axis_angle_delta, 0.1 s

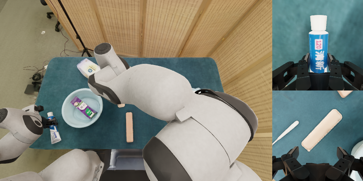R 478 126 142, 0 0 -100, -83 55 0, 85. L 206 512 50, 1 0 -100, 45 -89 0, 35. Camera 152 -23 857, 37 2 -93, 6 -100 0

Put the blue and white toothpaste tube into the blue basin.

right position: 0.2 -0.2 0.0; rotation: -0.87 -0.43 0.25 0.1
left position: 0.0 -0.1 0.8; rotation: -0.68 0.73 -0.06 0.2; gripper: 0.0
